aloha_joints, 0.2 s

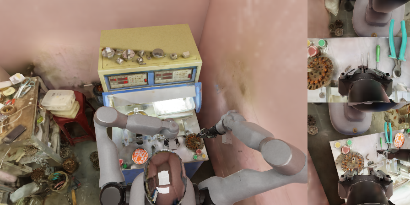R joints -70 -58 17 117 -25 42 16, 363 -242 164, 11 42 -90, 3 90 43, 31. L joints 135 77 -100 -107 -11 7 63, 337 -77 37, 1 -10 -100, -14 99 -10, 5. Camera -92 29 1226, 56 2 -83, 2 -100 -1
[2.354, 1.341, -1.742, -1.865, -0.186, 0.129, 1.108, 0.05, -1.229, -1.018, 0.294, 2.045, -0.435, 0.737, 0.277, 0.31]

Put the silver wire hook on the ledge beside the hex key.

[2.399, 1.352, -1.760, -1.840, -0.149, 0.136, 1.124, 0.00, -1.229, -1.018, 0.294, 2.045, -0.435, 0.737, 0.277, 0.31]
